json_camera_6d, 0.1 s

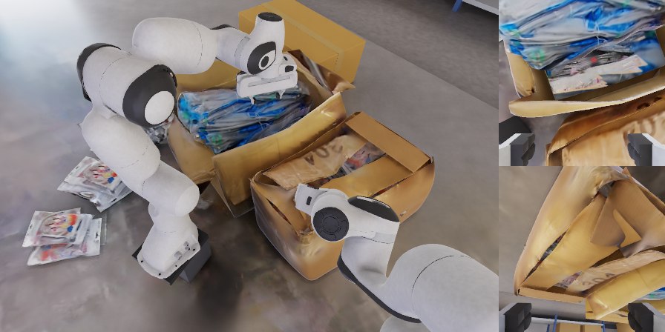R 238 90 910, 27 -9 96, -93 -30 23, 77. L 58 -233 1101, 0 63 78, 95 -24 19, 76. Camera 1257, 0 -62 -78
{"right": {"position": [0.238, 0.090, 0.910], "rotation": [-0.265, 0.950, 0.165, -0.926, -0.299, 0.230], "gripper": 0.077}, "left": {"position": [0.058, -0.233, 1.101], "rotation": [-0.300, -0.744, 0.597, 0.954, -0.236, 0.185], "gripper": 0.076}}

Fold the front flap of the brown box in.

{"done": true}
